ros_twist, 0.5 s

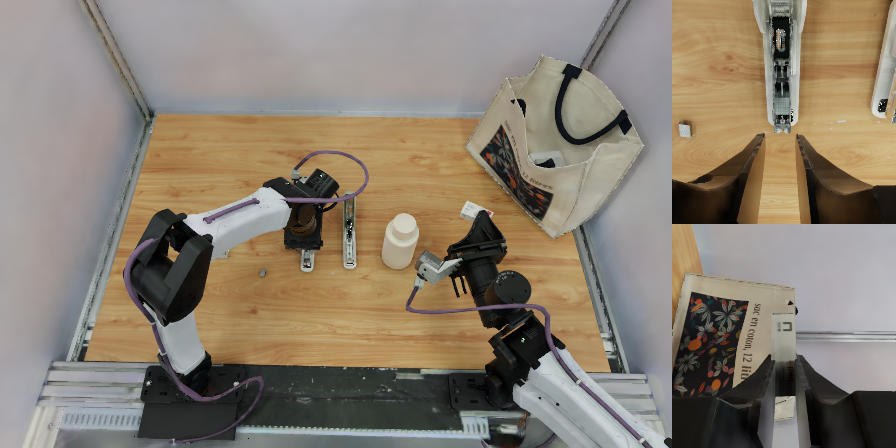R 269 -245 235, 97 22 -1, 1 0 100, 15. L 288 95 73, 32 0 -95, -2 -100 0, 22. Camera -174 10 970, 50 2 -86, 2 -100 -1

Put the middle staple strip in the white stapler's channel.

right_twist: {linear: {x: 0.000, y: 0.000, z: 0.000}, angular: {x: 0.00, y: 0.00, z: 0.00}}
right_gripper: {position: 0.012}
left_twist: {linear: {x: 0.000, y: 0.000, z: 0.000}, angular: {x: 0.00, y: 0.00, z: 0.00}}
left_gripper: {position: 0.022}
